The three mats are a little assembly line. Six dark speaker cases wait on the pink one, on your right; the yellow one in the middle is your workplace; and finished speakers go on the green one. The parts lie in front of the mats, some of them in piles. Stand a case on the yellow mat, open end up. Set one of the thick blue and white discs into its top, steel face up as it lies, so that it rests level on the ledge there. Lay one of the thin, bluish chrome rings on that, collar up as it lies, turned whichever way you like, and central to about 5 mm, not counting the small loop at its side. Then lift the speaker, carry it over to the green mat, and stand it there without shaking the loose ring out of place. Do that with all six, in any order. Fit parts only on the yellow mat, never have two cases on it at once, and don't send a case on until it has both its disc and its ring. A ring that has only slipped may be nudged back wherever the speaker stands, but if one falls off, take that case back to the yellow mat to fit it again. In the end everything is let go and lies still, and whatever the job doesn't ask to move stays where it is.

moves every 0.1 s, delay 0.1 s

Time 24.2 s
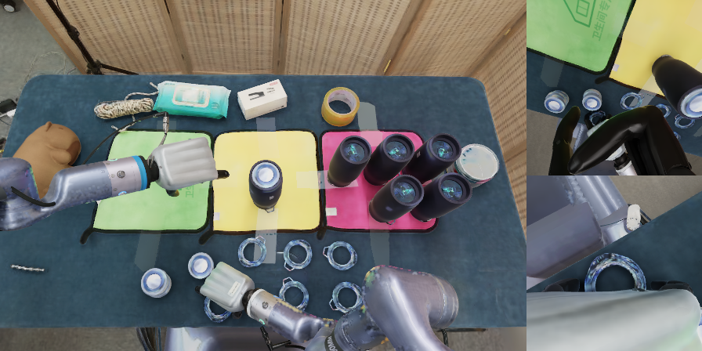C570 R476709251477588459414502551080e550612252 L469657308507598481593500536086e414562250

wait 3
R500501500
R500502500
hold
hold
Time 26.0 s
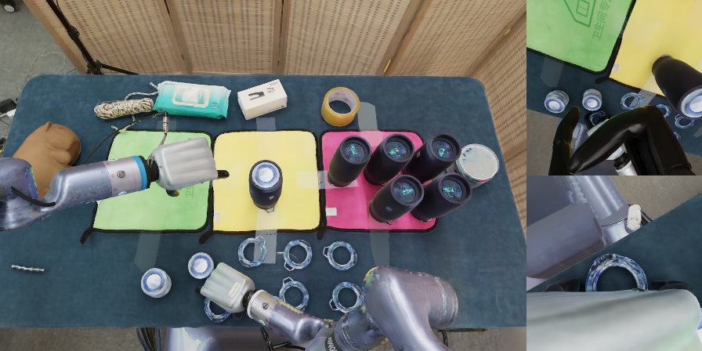C570 R476709251478588458414502550080e550612252 L469657308507598481593500536086e414562250

R500499501
R500499502
R499499502500500501488
R499499501500500501488
R500501501500500500494
R501502500
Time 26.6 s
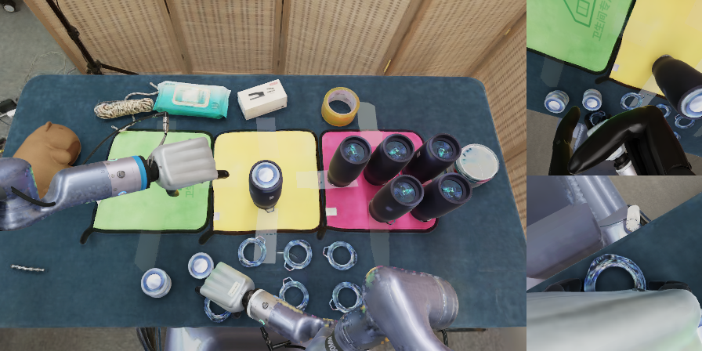C570 R476709251477588458414501550074e550612252 L469657308507598481593500536086e414562250

R500501500500500500494
R500501500500500500495
R500501501500500500493
R500501500500500500494
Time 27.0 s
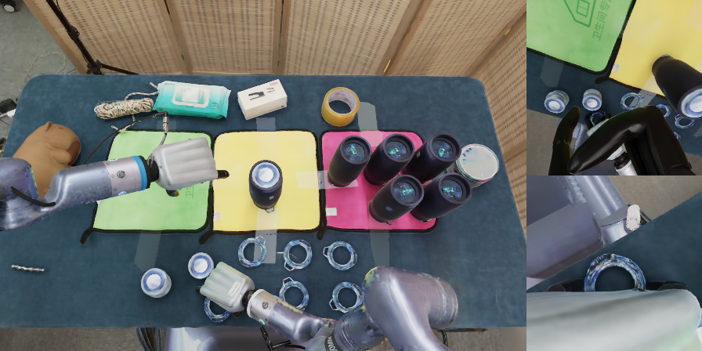C570 R476709251477588459414501550068e550612252 L469657308507598481593500536086e414562250

R501500500500500500494
R501500500500500500504
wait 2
R500500500
R500493500
R500486500
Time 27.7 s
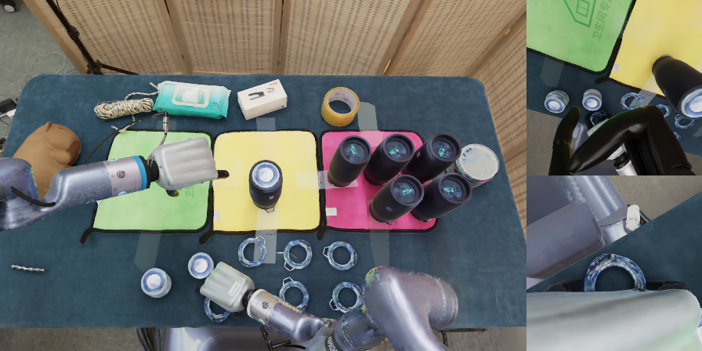C570 R476709251477588458414501550068e551611252 L469657308507598481593500536086e414562250

R505479507
R511474513
R520470521501501500500
R527468525500502500500
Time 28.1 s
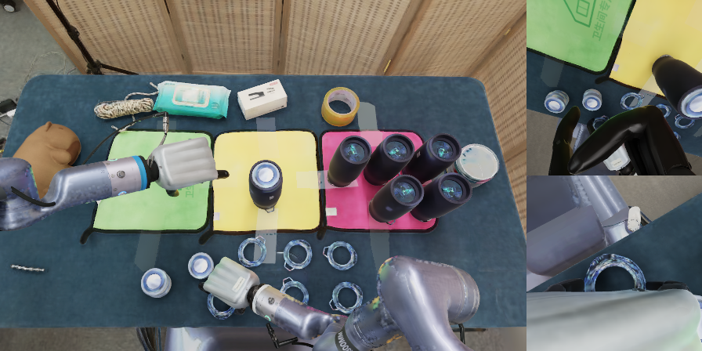C570 R479701254477588458414502551068e555603255 L469657308507598481593500536086e414562250

R532468529
R534468530
R535468530502501500500
R536468531
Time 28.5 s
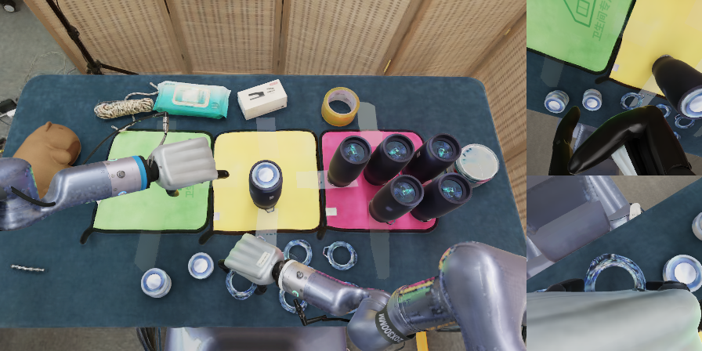C570 R492687265475587458415502553068e566587255 L469657308507598481593500536086e414562250

R535469530
R535469532502501499500
R534470533
R534470534
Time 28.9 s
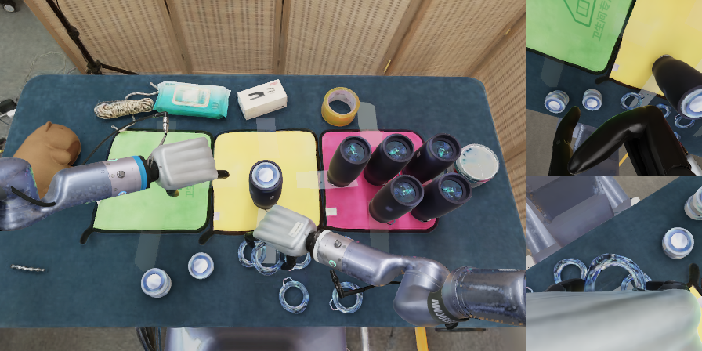C570 R506674277474587458417501555068e576574250 L469657308507598481593500536086e414562250

R529476531502500498500
R523481528503499498500
R518482525
R511490515
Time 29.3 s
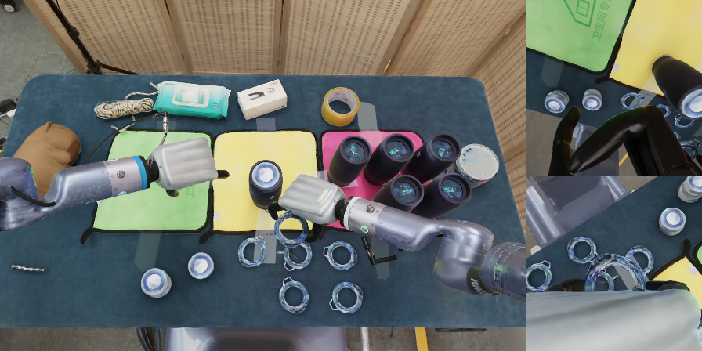C570 R517665289474587459417502556068e578567247 L469657308507598481593500536086e414562250

R508493518501499500500
R509492524
R512492529502500499500
R506496516
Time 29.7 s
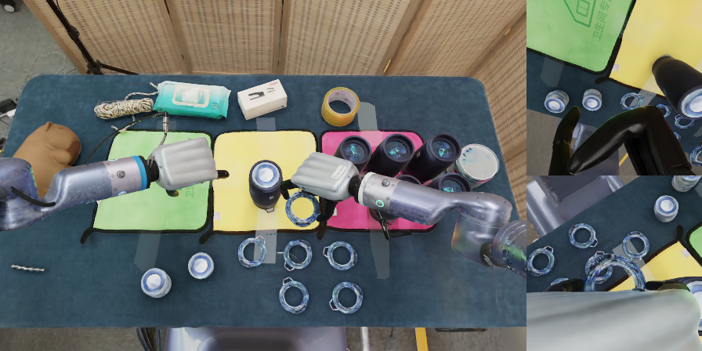C570 R523661300474588460418502557068e576567248 L469657308507598481593500536086e414562250

R502498513
R501499515
R501499515
R500500511
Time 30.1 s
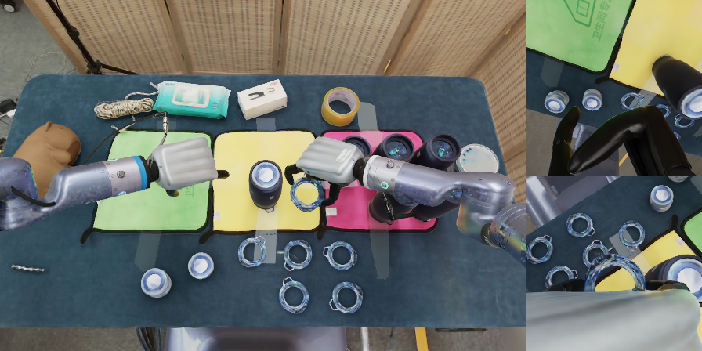C570 R525661306474588460418502557068e574570250 L469657308507598481593500536086e414562250

R499500509
R499500506
R499500505500500500500
R499500505
